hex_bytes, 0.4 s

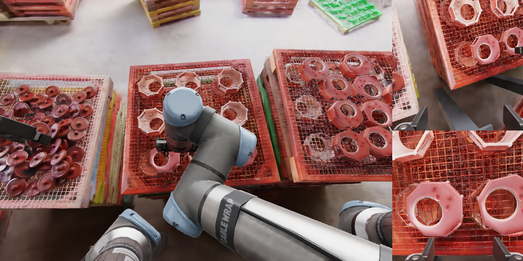R -54 609 181, -10 100 0, 100 10 0, 70. L -366 408 149, 35 94 0, 93 -34 -16, 88. Camera 762, 1 92 39, 100 -1 0

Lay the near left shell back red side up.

75B9A855C7F58037FF010800800800800800800001
